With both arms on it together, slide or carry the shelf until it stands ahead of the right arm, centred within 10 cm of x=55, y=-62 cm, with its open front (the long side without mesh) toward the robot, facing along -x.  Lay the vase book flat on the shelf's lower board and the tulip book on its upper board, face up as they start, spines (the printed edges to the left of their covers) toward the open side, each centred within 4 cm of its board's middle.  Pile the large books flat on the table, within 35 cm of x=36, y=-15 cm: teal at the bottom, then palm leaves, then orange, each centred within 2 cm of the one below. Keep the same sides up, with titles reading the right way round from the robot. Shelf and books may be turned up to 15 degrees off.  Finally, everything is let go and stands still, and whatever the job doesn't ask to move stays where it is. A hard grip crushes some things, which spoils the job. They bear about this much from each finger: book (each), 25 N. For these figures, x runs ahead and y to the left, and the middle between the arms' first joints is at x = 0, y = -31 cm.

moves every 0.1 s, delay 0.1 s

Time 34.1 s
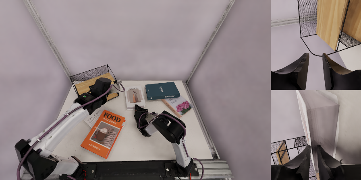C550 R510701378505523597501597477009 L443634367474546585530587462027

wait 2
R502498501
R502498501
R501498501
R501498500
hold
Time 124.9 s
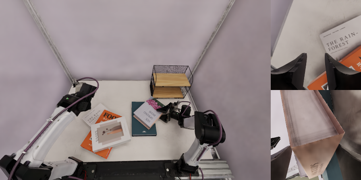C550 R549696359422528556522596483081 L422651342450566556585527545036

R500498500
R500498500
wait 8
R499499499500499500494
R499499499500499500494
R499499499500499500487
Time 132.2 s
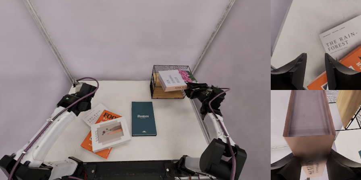C550 R587637381477511597500599489039 L422651342450566556585527544036

R515516529507512498500
R506520526507508498500
R502524525506506498500
R502522527506505498500
R501517527507504497500
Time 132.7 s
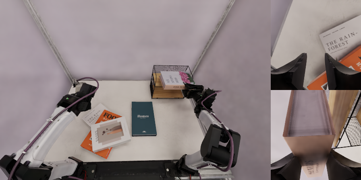C550 R590651391484511598499599488039 L422651342450566556585527544036

R501506522507503497500
R501500519507503497500
R501494518508503497500
R501492518508503497500
R501491518507503497500
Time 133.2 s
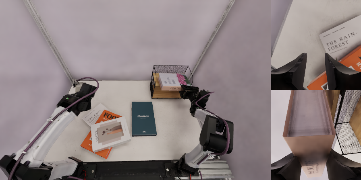C550 R590660397485511598499599488039 L422651342450566556585527544036

R501486515507502497500
R501487513506502498500
R501489512506502498500
R501491512505502498500
R501492511505502498500
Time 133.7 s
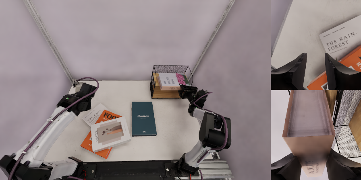C550 R590662399485509599500600491038 L422651342450566556585527544036

R501493510504502499500
R501494509503502499500
R500494508503503499500
R500493508502503499500
R500493507502503499500
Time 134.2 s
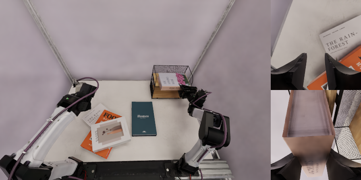C550 R590662400485507599501600493038 L422651342450566556585527544036

R501493507502502499500
R501493507502502499500
R500493507502502499500
R501493506
R501493505
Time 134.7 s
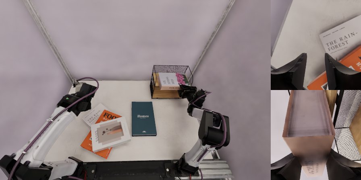C550 R590662401487507599501600493038 L422651342450566556585527544036

R501493503
R501493502
R500496500
R499498499
hold
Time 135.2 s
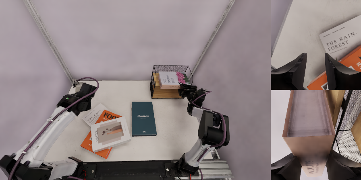C550 R590661402488506599501600494038 L422651342450566556585527544036

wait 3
R499499499500499500540
R499499499500499500540
R499499499500499500535
R499499499501500500506
hold
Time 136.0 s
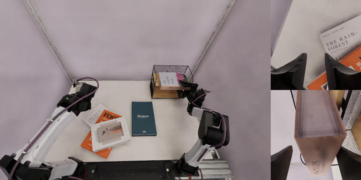C550 R590661402488506599501600494081 L422651342450566556585527544036

hold
hold
hold
hold
hold
R499502498
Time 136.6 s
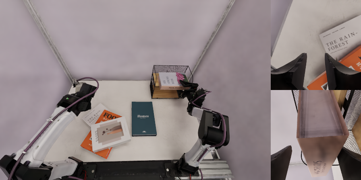C550 R590660402488505599501600495081 L422651342450566556585527544036

R500504498
R500506493
R500509489
R501509482
R503505477
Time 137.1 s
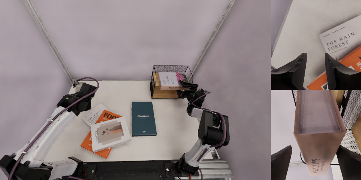C550 R590663400488506599501600494081 L422651342450566556585527544036

R505498473
R506494472
R504493474
R501494477
R492490484
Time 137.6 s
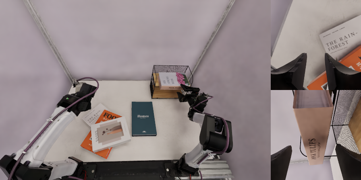C550 R590661392488504599501600496081 L422651342450566556585527544036

R486485490
R483483495
R480486497497500501500
R486494506495501501500
R495500513495503502500
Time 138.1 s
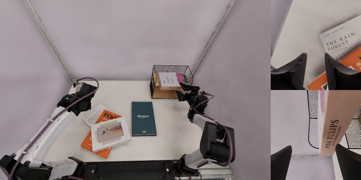C550 R582652388484500599502600500081 L422651342450566556585527544036

R503504522495503501500
R507504527496504501500
R508508531496503501500
R507512531495503501500
R506512529495503501500
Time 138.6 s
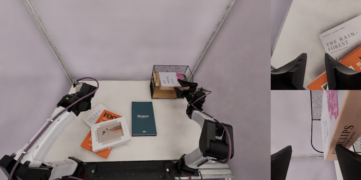C550 R581650396485501599502600499081 L422651342450566556585527544036

R506510527496503501500
R506509519496503501500
R507510513496503501500
R507510504496503501500
R506509499496502501500
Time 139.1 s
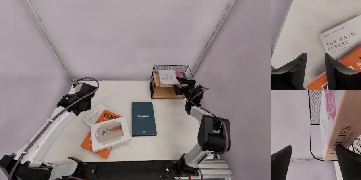C550 R581651401485501599502600499081 L422651342450566556585527544036

R506509492496502501500
R506510486496502501500
R506510482496502501500
R504507481497502501500
R505504484
R506504488
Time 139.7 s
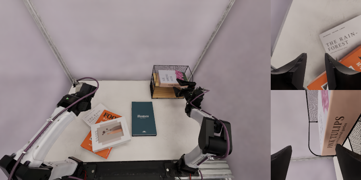C550 R581652396486503599502600497081 L422651342450566556585527544036

R506505489
R506506489
R506507488
R506505488
R506504491
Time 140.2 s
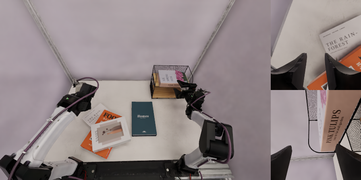C550 R581652393487503599502600497081 L422651342450566556585527544036

R505504494
R504505496
R504505496
R504506496
R504505496
R504505497
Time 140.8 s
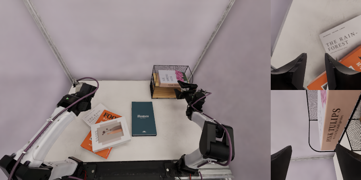C550 R582652392487504599501600497081 L422651342450566556585527544036

R503503498
R501502499
R499502499
R499502500
R499502500
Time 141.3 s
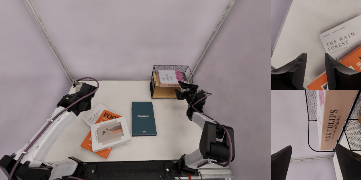C550 R583652392488504599501600496081 L422651342450566556585527544036

R500503501
R500502500
hold
hold
hold
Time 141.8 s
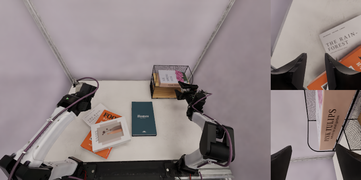C550 R583653392488505599501600496081 L422651342450566556585527544036

hold
R500500500500499498500
R499500500499499496500
R498500499499498491500
R498499498499497485500
R494496494499495479500
R492493491500494475500
R488490488501493472500
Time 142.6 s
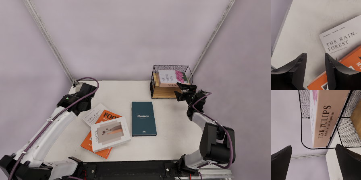C550 R581655389484510598514599492081 L422651342450566556585527544036

R485490485501492471500
R481492482501491470500
R477495479500491470500
R472498476500490470500
R470503473499490470500
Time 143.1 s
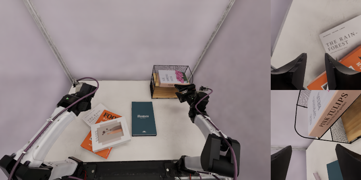C550 R575650381479512597544590498081 L422651342450566556585527544036

R470509471498491470500
R471513470497492471500
R471514468497492471500
R473514468498493471500
R473514467499494471500
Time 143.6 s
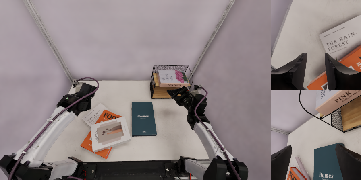C550 R562648368469517594569572510081 L422651342450566556585527544036

R474515468499495471500
R484516478498498477500
R486516479498498477500
R486517478499499477500
R488517481498499480500
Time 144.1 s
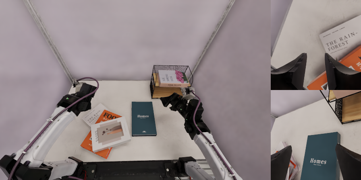C550 R551649356466522591584551520081 L422651342450566556585527544036

R483513478500497479500
R485511478501498478500
R489513483500500481500
R484513479501498479500
R487513479501500478500
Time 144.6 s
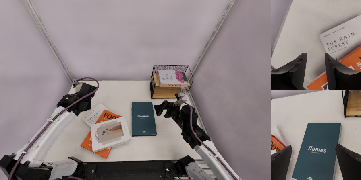C550 R541650345461524589589533531081 L422651342450566556585527544036

R490514483501501480500
R486513480502499479500
R488512480503500477500
R493512485503502480500
R488512481504500478500
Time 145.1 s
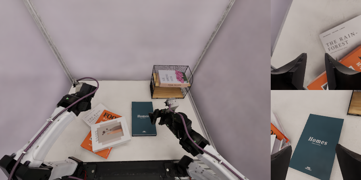C550 R531652334456528585590513542081 L422651342450566556585527544036

R489510482505501478500
R493508486505502481500
R487508483506500479500
R488507484507501478500
R491505488506502481500
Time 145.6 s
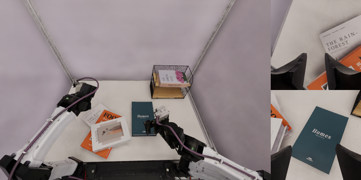C550 R525654324456530584587493548081 L422651342450566556585527544036

R486505485507500479500
R486501485510500479500
R480498480512498478500
R474496476513496478500
R477497479514497477500
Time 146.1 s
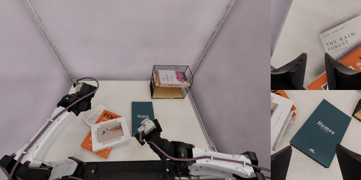C550 R515661313454536581576468557081 L422651342450566556585527544036

R478497481515498477500
R479499481516497477500
R479499482516497478500
R479500483517496478500
R479500484517495479500
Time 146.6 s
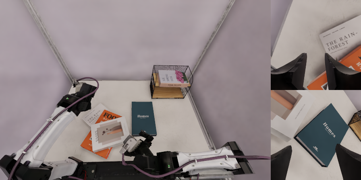C550 R505666303454536581556441558081 L422651342450566556585527544036

R478501485517495479500
R477501485518494480500
R476501487518494482500
R477502488519494482500
R478503490519494483500
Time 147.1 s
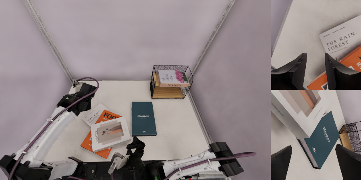C550 R498672296452535581529420552081 L422651342450566556585527544036

R479506491520493483500
R482508492520493483500
R485511494520493483500
R492509498516496486500
R494509499515497487500
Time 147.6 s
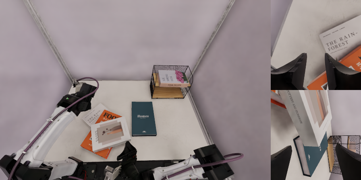C550 R491678293448530580506408539081 L422651342450566556585527544036

R495507500514498489500
R496508500513498490500
R498510500513498490500
R499508500512499492500
R499507500511499493500
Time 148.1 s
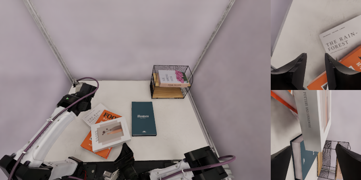C550 R489681293446527580494404529081 L422651342450566556585527544036

R499507500510500493500
R501507501510500493500
R501507501509500494500
R503506501508501495500
R503503501506502497500
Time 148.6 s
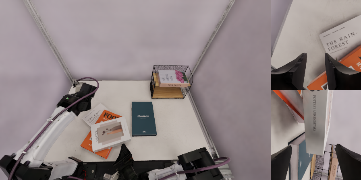C550 R488684293444525579487403521081 L422651342450566556585527544036

R503501501505503498500
R503501500504503498500
R504502501504503498500
R504502501504503498500
R504502500503503498500
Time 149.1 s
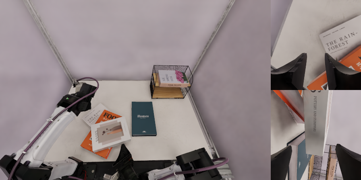C550 R488684293445523580487403519081 L422651342450566556585527544036

R503501500502502499500
R502500500
hold
hold
hold
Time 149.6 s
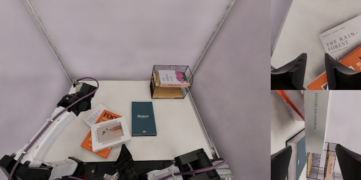C550 R489684293447522582487402518081 L422651342450566556585527544036

hold
R499502502
R498502504
R496503509
R493503515
R489503520
R486503523
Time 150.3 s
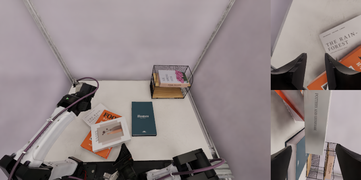C550 R488684296448521583486402517081 L422651342450566556585527544036

R482501522499497501500
R480499519499496501500
R480497515499495502500
R480495512498495503500
R479493510498495504500
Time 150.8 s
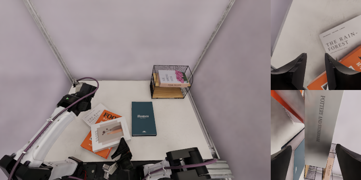C550 R486687304450522584483403516081 L422651342450566556585527544036

R479492508498496504500
R479492508498496505500
R480491507498496505500
R481491508498496505500
R481491508499496505500
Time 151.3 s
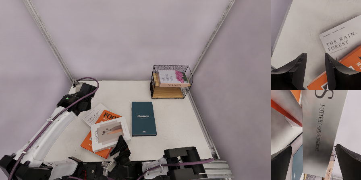C550 R484687307450523583483403516081 L422651342450566556585527544036

R482491506499496505500
R484492503499496504500
R485491501498497504500
R485491501498497505500
R486491501498497505500
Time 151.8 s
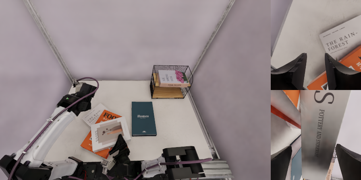C550 R482687308449522583483403516081 L422651342450566556585527544036

R487492501498497504500
R489493501498497504500
R493495501499498503500
R497498500
hold
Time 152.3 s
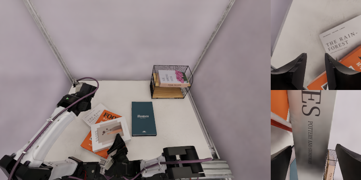C550 R479685308446523581486403518081 L422651342450566556585527544036

R500498500
R500498500
R500498500
hold
hold
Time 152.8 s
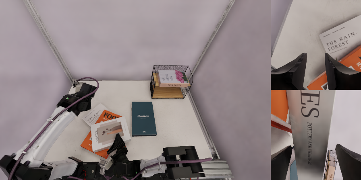C550 R479685308446522581486403518081 L422651342450566556585527544036

hold
R501499500500501500494
R501499500500501499494
R501499500500501499487
R501499500500501499487
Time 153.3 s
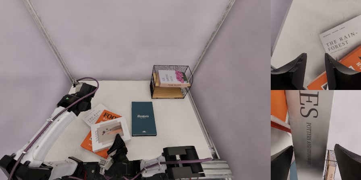C550 R479685308446522581487402518074 L422651342450566556585527544036

R502500500500501499487
R502500500500500500487
R502500500500500500487
R502500501500501500487
R502500500500500500487
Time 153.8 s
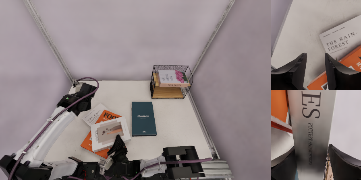C550 R479685308446522581486403518050 L422651342450566556585527544036

R501499500500500500487
R501499500500500500487
R501499500500500500490
R501500500500500500491
R501501500500500500492
